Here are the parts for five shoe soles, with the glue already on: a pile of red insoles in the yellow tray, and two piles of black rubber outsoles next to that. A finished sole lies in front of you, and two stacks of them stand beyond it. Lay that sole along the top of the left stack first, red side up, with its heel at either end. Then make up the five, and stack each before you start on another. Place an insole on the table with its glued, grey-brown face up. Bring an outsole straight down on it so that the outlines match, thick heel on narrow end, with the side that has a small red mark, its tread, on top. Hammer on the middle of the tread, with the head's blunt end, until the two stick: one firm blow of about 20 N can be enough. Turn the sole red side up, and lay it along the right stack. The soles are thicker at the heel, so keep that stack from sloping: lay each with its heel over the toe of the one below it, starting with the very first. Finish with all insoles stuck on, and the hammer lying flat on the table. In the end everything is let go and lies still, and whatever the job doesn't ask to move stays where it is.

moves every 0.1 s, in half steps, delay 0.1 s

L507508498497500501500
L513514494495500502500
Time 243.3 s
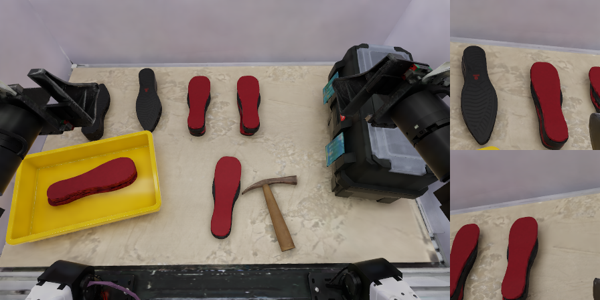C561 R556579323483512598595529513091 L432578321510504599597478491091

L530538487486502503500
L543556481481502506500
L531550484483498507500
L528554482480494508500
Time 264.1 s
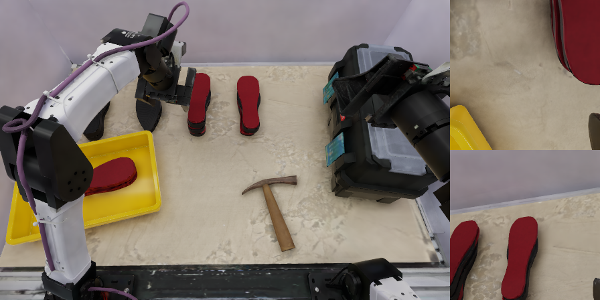C561 R556579323483512598595529513091 L457639358507591540597503478090

L460524464496530505500
L457524461494530504500
L454522458494532504500
L441524447492536505500
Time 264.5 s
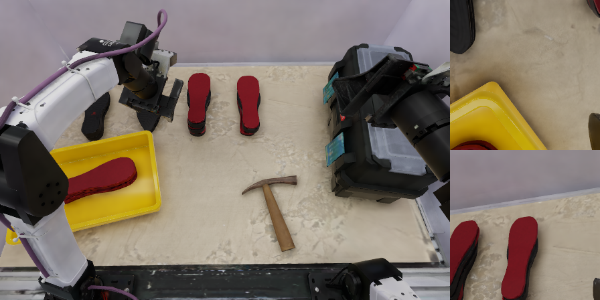C561 R556579323483512598595529513091 L449640352510592537593504465090

L454520458492528504500
L454520458494530504500
L454524451492534504500
L442532437487538506500
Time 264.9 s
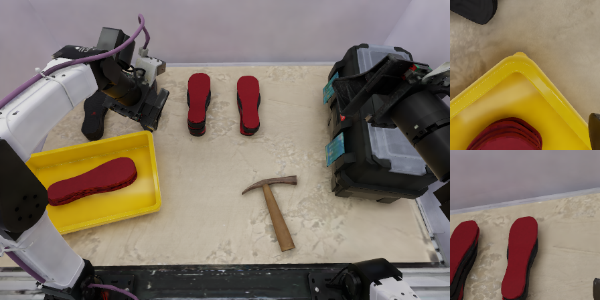C561 R556579323483512598595529513091 L440640346512593535588506453090

L453528449488528504500
L453524449490530505500
L453530441485534505500
L441536428483538505500
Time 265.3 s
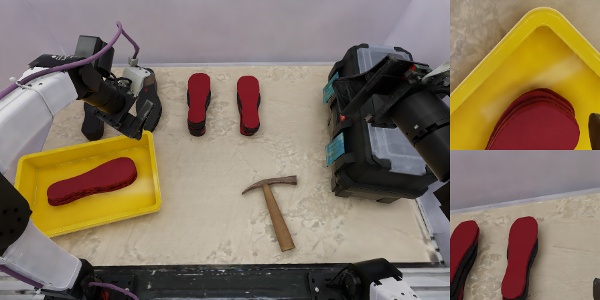C561 R556579323483512598595529513091 L431641340514594532582508443090

L453530441484530503500
L455530437484530503500
L455530435482534504500
L445536423480538503500
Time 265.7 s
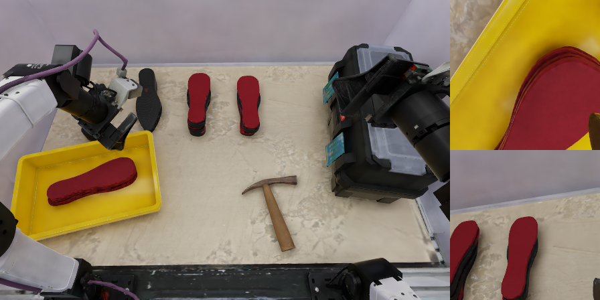C561 R556579323483512598595529513091 L422641334514595529574509433090

L456532433480530501500
L457532431482532502500
L459532430480534501500
L450536420480538501500
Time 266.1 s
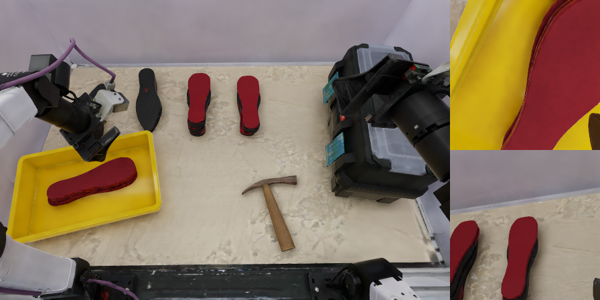C561 R556579323483512598595529513091 L412642327514596525564510424090

L460532433480530501500
L461532431481532500500
L465532432479534499500
L456534427477534498500
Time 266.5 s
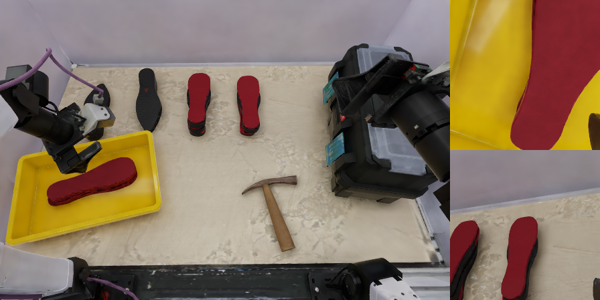C561 R556579323483512598595529513091 L403643321513597521554511417090

L463532431479528499500
L476532438480528497500
L486530444481526495500
L487530447481522495500
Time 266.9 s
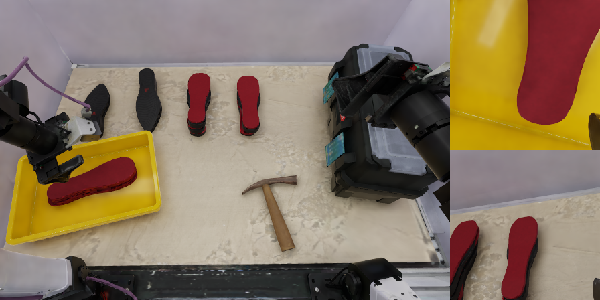C561 R556579323483512598595529513091 L395644315512598517545510411090

L490530450481518495500
L498530453481516493500
L501528456483514494500
L506528460483510494500
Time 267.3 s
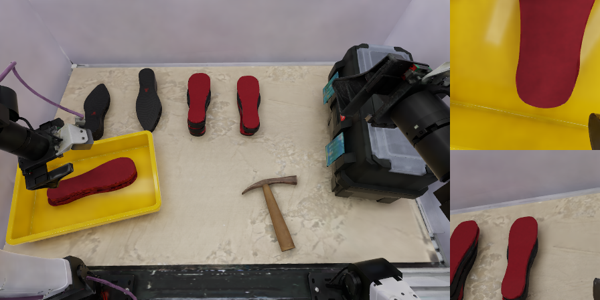C561 R556579323483512598595529513091 L391644312512598515539509408090

L506528460481508493500
L506528460481508493500
L500528458481508493500
L502528458481506493500
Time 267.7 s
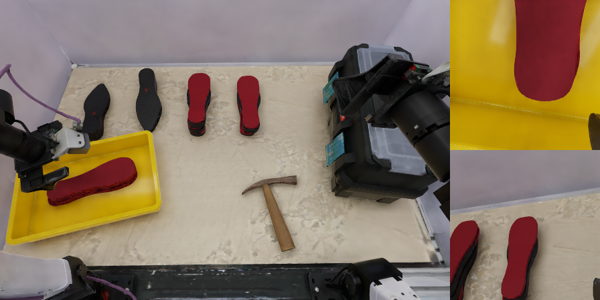C561 R556579323483512598595529513091 L389644311512598515536510407090

L507528462481504493500
L513528464481504493500
L517528466481502493500
L517528466481502493500
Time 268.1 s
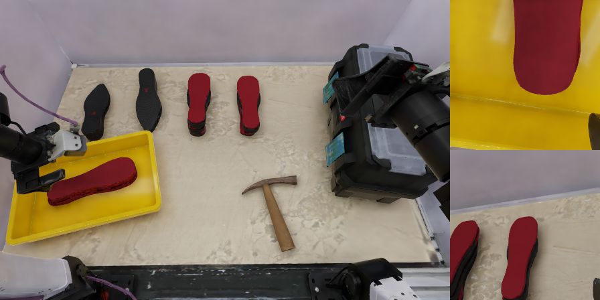C561 R556579323483512598595529513091 L388644311512598514534510406090

L516528467481502493500
L515524471483502494500
L509516482489502496500
L506512489492500497500
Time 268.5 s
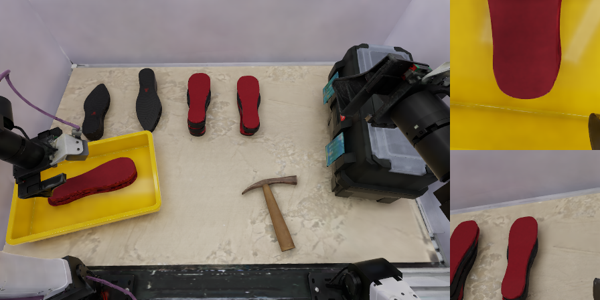C561 R556579323483512598595529513091 L390646307514599509534504406090

L504510495494500498500
L503508499
L499506502
hold
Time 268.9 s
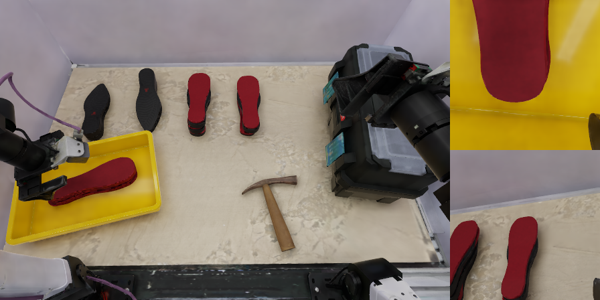C561 R556579323483512598595529513091 L390648306515599506534501406090

hold
hold
hold
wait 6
L499506504502500501490
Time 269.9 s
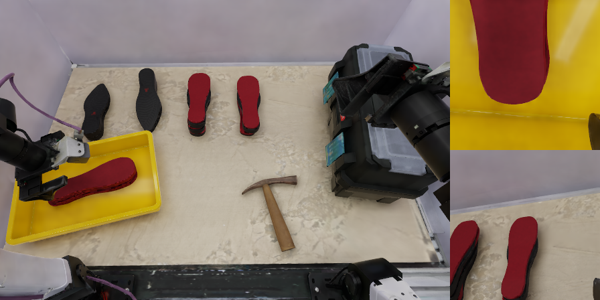C561 R556579323483512598595529513091 L390648306515599506534500406090

L501512504502500501490
L501532504502500501492
L501548503
L502550501
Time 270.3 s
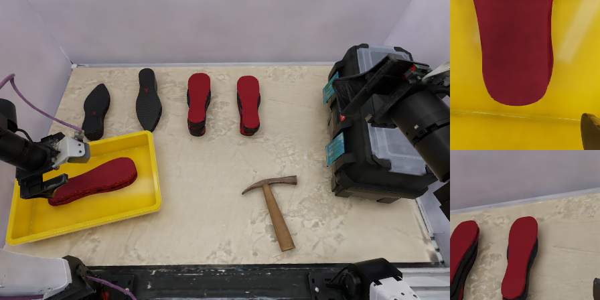C561 R556579323483512598595529513091 L390650306515599506534501406080

L501544504
L497536509
L499534508
L500532506
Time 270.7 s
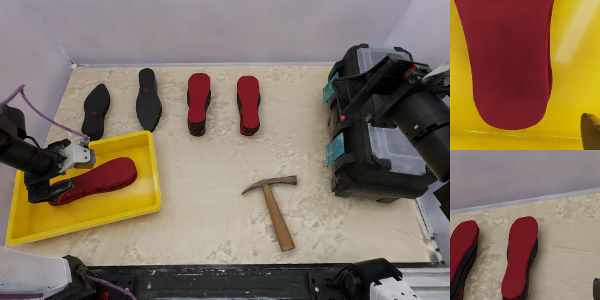C561 R556579323483512598595529513091 L390656306515599506534501406080

L501528504
L501522504
L501522503
L502524501
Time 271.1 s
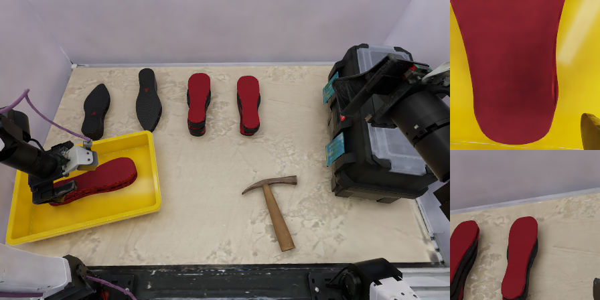C561 R556579323483512598595529513091 L390659307515599507534501406080

L503524499
L503518499
L502512501
L502508501
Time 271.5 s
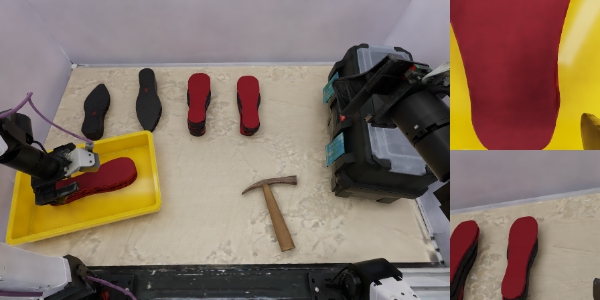C561 R556579323483512598595529513091 L390661307515599507534502406080

L503508499
L503508497
L503508497
L503506499
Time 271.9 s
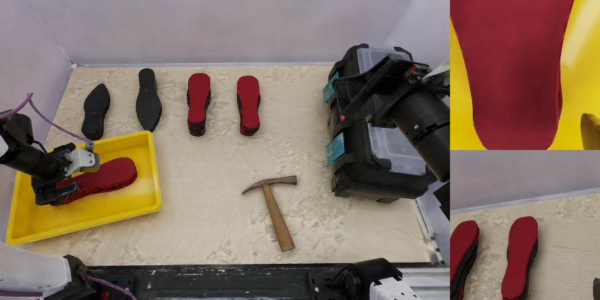C561 R556579323483512598595529513091 L390661307515599507534502406080

hold
hold
hold
hold
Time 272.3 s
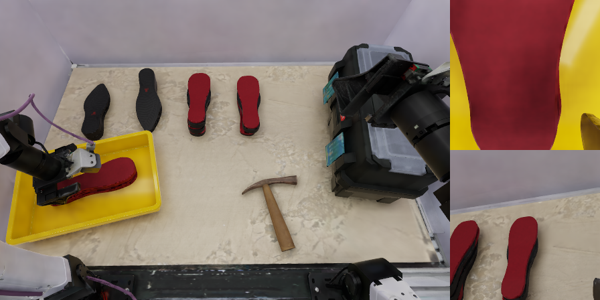C561 R556579323483512598595529513091 L390662307515599507534501406080

hold
L501498498500500500460
L501498498500500500460
L501498498498500499460
L500498500500500500460
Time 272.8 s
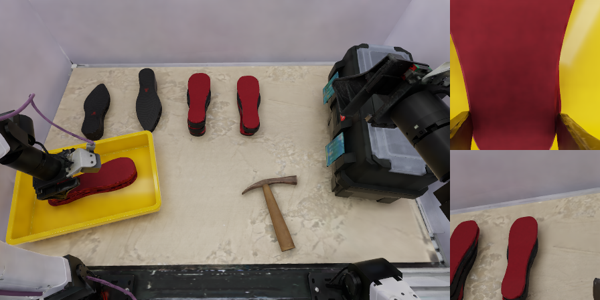C561 R556579323483512598595529513091 L390662307515599507534501406050

L500498500500500500460
L500498500500500500460
R497502501497500501500 L501494498
R493504502494498504500 L501492498
R482510504487496508500 L501480498
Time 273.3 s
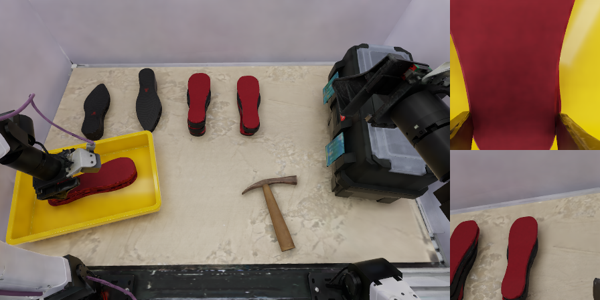C561 R556579323483513598595529513091 L390662307515599507534501406049

R473514503478494513500 L500468500
R461516503469490521500 L504452501
R451516501463488525500 L505436508505502498490
R444524501456486529500 L522430514513502494490
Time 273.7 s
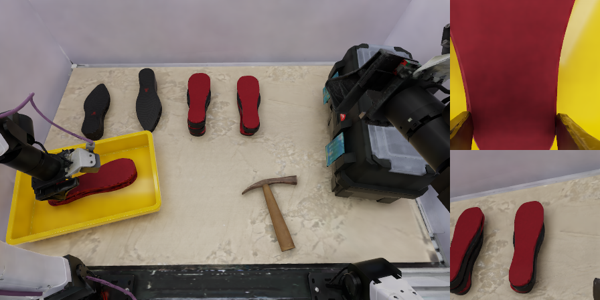C561 R552582325480523595593536511091 L391659306516599504534499406049

R439532497451484529500 L538428514519504488490
R439528493452484532500 L566432517529508479490
R438526490455484531500 L587434525536510470490
R451518489465488526500 L576448525534508472490
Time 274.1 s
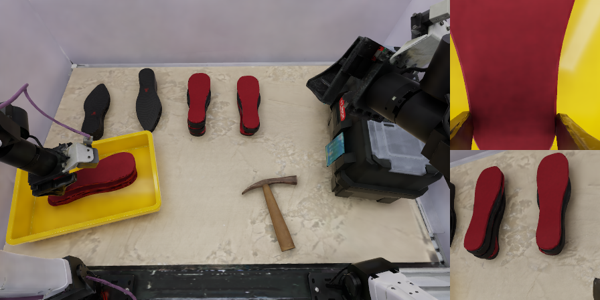C561 R545588328470541586587549507091 L396651308520597512531506405049

R452518487466488524500 L585456524533508467490
R451514489465488526500 L590464522532508465490
R455506490470488523500 L582468521530508468490
R451510493466488524500 L588460527536508466490
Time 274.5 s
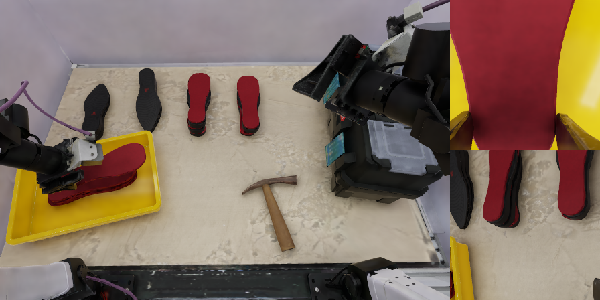C561 R539592328462551577581559501091 L407647308532592521528512405049

R448514490464486523500 L592454535541508464490
R455506490469488521500 L581458534537508467490
R451510489467488522500 L587454536540510466490
R449512488463486525500 L590450539543510464490
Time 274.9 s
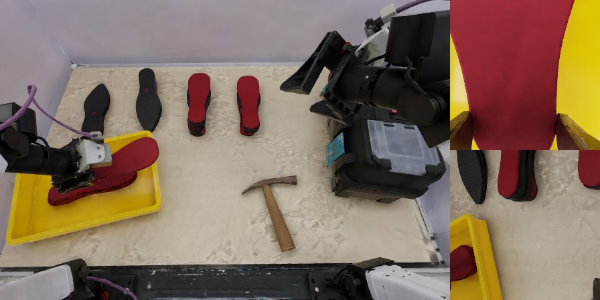C561 R534596329454559567576565495091 L417644311543585531527521406049

R453504487468488523500 L581454535537510467490
R451508489466486524500 L588448538541510464490
R450510486463486525500 L589444541543510462490
R453504487468488523500 L581448535540510466490
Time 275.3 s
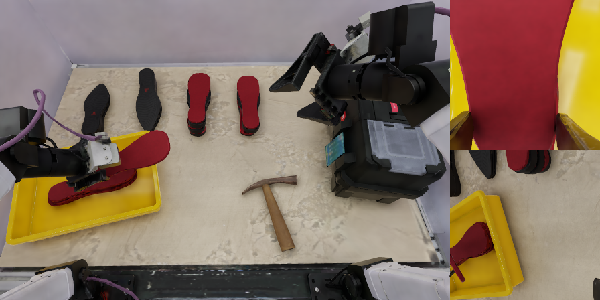C561 R528599330446563555570571488091 L428642313554574540527530408049

R451506489466488524500 L586440537543510464490
R448508485463486525500 L589432543545510463490
R453500487468488523500 L579440539540510466490
R451504489466486524500 L584434539543512464490
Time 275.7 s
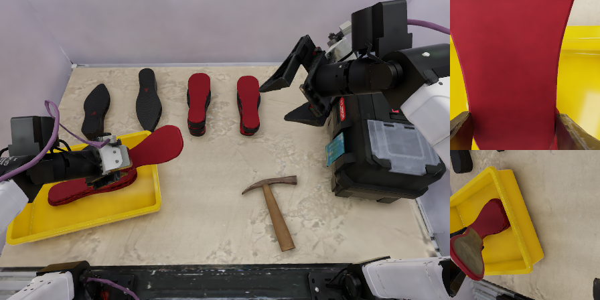C561 R522602331438565543564574479091 L440639315564561546527538412049

R448506485461486524500 L584426543548512462490
R452500485466488524500 L578430537544512467490
R450504484463486525500 L585422537547512464490
R449504484461486526500 L586412539551512463490
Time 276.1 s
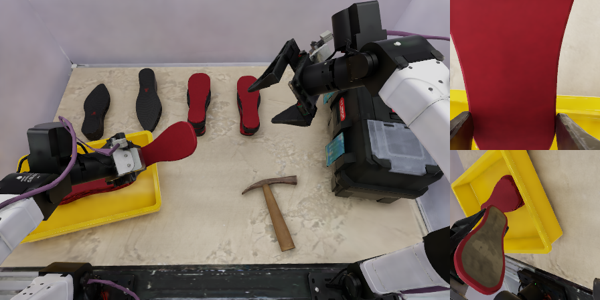C561 R517606332431565530558576471091 L450636318572547551530545416049

R454496486466488524500 L577418534548512466490
R452500487463486525500 L579414535549512464490
R450500484461486526500 L579410541551508463490
R455494484466486524500 L570422536546508468490
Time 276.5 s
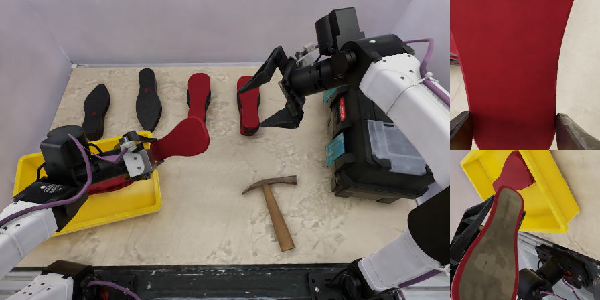C561 R512609333423562518553576462091 L463632321581529551531553421049

R450498484461486524500 L573418535548506466490
R449498482459486526500 L571406538553504464490
R457494484463488525500 L561410532550502467490
R454496481461486526500 L558412529548502466490
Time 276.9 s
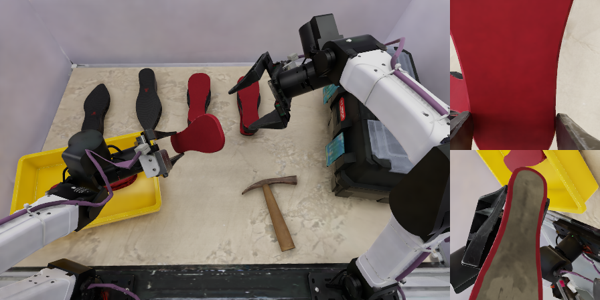C561 R505613334418556505548574453091 L475630324586514548533558425049

R450496480459486526500 L549406528549500464490
R439490476463486525500 L542410524546500468490
R435488468467488522500 L534416519540500472490
R439482463474492518500 L514416516535496479490
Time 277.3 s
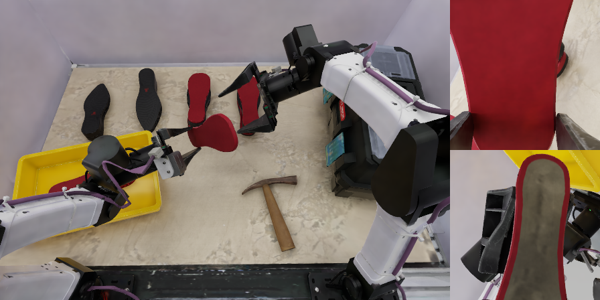C561 R498616333414550493545569444091 L483628326588501547536562430049

R447478464484494515500 L503418514532496482490
R459484466486496510500 L498430512526496486490
R472482471488498509500 L498440512521496488490
R478476473493498508500 L498446510519496490490
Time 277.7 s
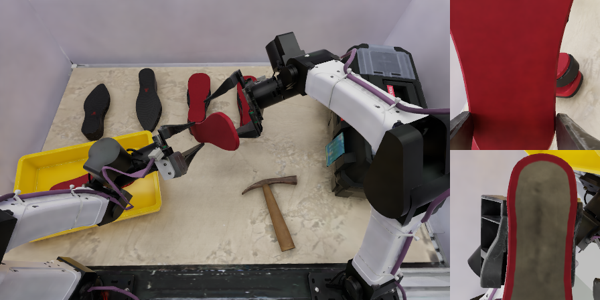C561 R491616330412546489543568441091 L483624326588495547539565434049

R480474472495498507500 L498448510517496489490
R481470470497498508500 L498450510516496491490
R480466467497496508500 L499458508513498492490
R485466471500498506500 L499472504510498495490
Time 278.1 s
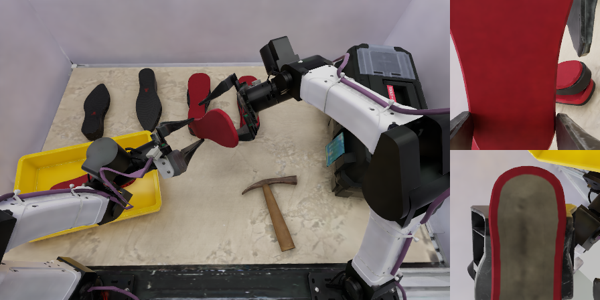C561 R489617328412545489542567439091 L483620328587490548542567438049

R486470474498498506500 L499484502505500498490
R489472473 L498496499
R492474476
R494474476
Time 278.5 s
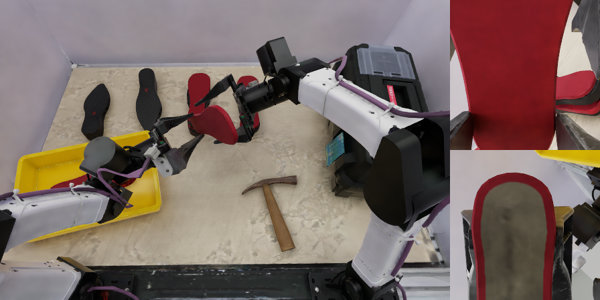C561 R487617327411545488542567439091 L483618328587488548543568440049

R497474480
R499476480
R499476478
R499476478
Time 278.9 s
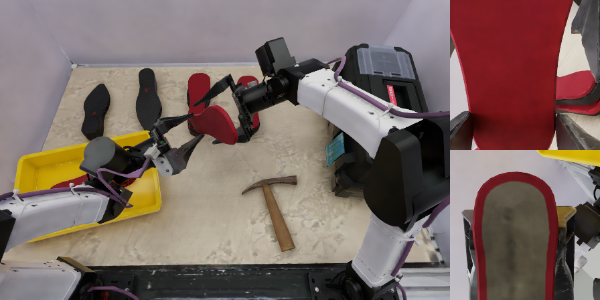C561 R487616327411544489542567439091 L483618328587488548543568440049

R499478480
R500484487
R500494494
R501504496
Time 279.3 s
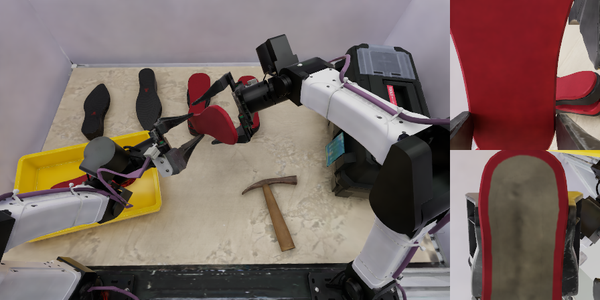C561 R486613325411543489541569440091 L483617328587487548543568440049

R501504498
R501504498
R501506498
R500506500
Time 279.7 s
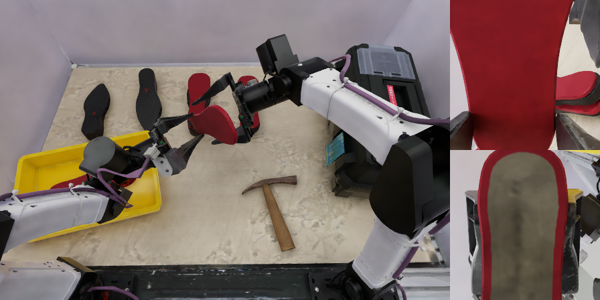C561 R487612325411543488541569440091 L483618328587488548543568440049

R500506500
R499506502
R499506502
R499506502
R501506503
R499506502500500500460
R499506502500500500460
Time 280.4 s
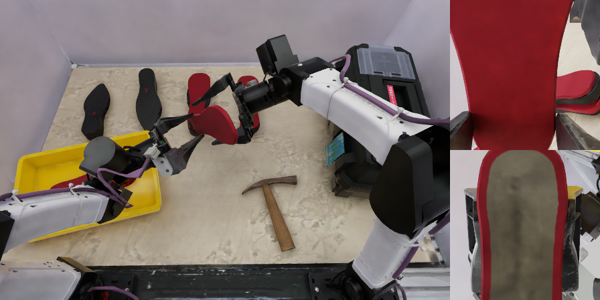C561 R487612324411543488541568440080 L483618328587488548542568440049

R499506502500500500460
R499504502500500500460
R499504502500500500460
R499504502500500500460
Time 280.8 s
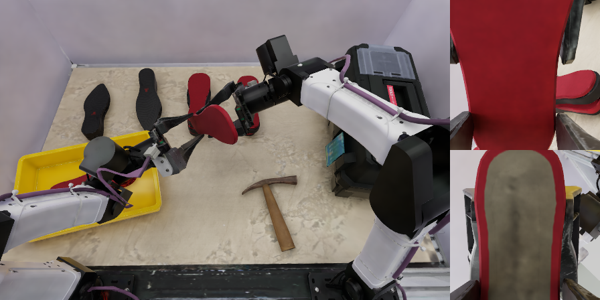C561 R487613324411543487541568439052 L483618328587488548543567440049

R499504502
R499504502 L500500500500500500540
R499504502 L500500500500500500540
L500500500500500500539
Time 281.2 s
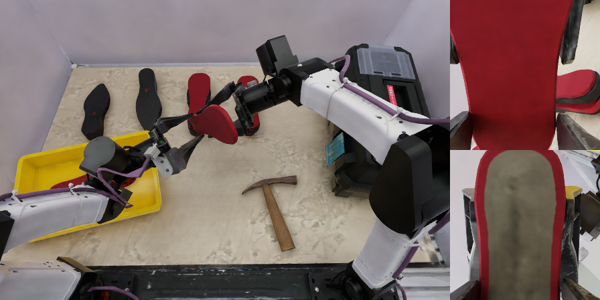C561 R487613324411543487541567439052 L483618328587488548543567440085

L500500500501500498506
R499492502
R499492502
R499492502
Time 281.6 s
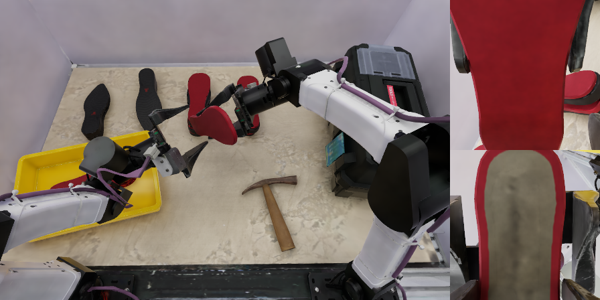C561 R487614324411543487542567438052 L483617328587487548543568440089

R503492503 L497504497
R505492504 L493506495
R510492508 L483508488
R517492512 L475508480
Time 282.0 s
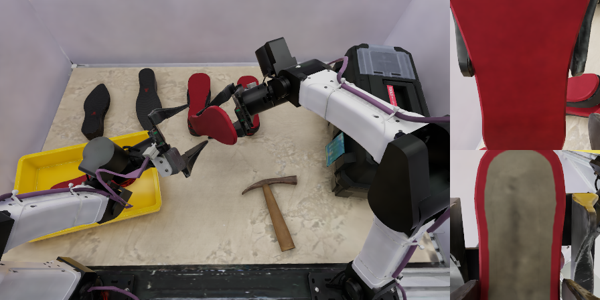C561 R487614325411543487542567439052 L483617327587487547543567440089

R522492514504500499490 L462506476
R527492518505498498490 L451500476498496499500
R524492517510498491490 L450506491492492499500
R519494513514496484490 L449512505486486497500
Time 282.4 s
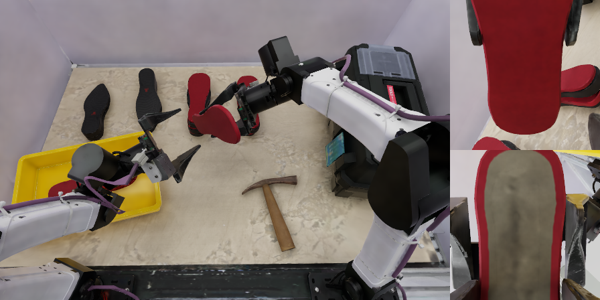C561 R489614327411544488542568440052 L477616324586486549545567441089

R512500502522496474490 L454526534476478496500
R507508498528496463490 L452542555467470492500
R504518495533498456490 L450548573459464490500
R499522491535496451490 L446548591455456488500
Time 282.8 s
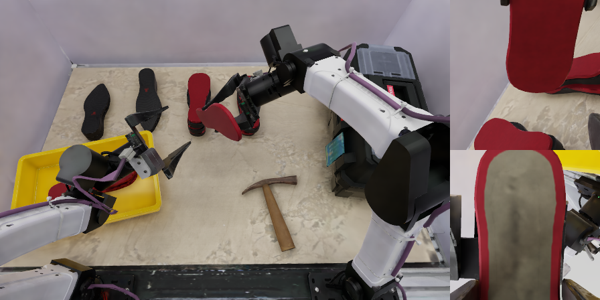C561 R490613328417555492550569448052 L471618328581487557552561440089

R498530489536496447490 L444544603455452488500
R503532492539498446490 L443540605456450486500
R506540496541498447490 L441544604455450488500
R510546497541498445490 L437548603453448487500
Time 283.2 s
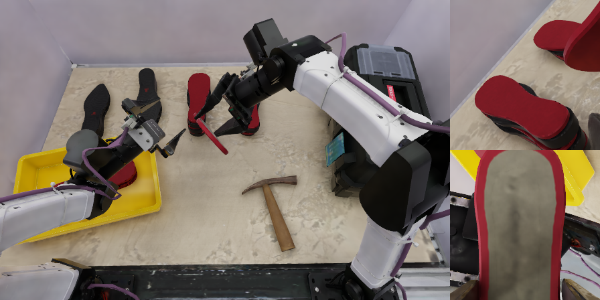C561 R487618325430572499566564460052 L465621342568495574567547442089

R510544502545498446490 L436548600453448487500
R511542504547498447490 L435550598453448487500
R512544507548500449490 L433552597453448487500
R514546509548500449490 L434556595453448487500
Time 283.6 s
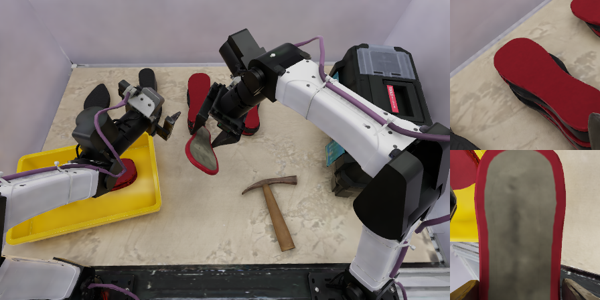C561 R485626323448585510581552473052 L459625356550506586581532451089

R516554510548500449490 L433556593453448487500
R514550514550500450490 L434556589453448487500
R512554519552500451490 L433556586453450489500
R512560521554500451490 L432556584453450489500
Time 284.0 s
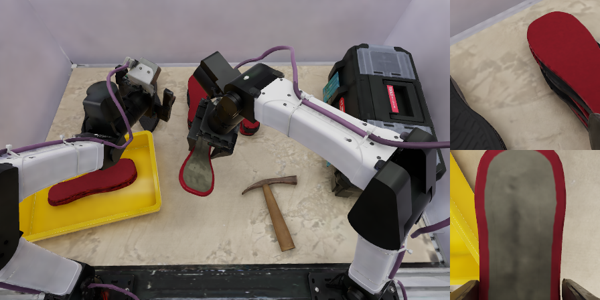C561 R484637319467592523592537483052 L452629370532519593592519464089

R510570525554500451490 L432558582453450489500
R512580526552500449490 L432560577453450489500
R512558532541502462490 L446556549462462493500
R514564533541504462490 L446556544462460493500
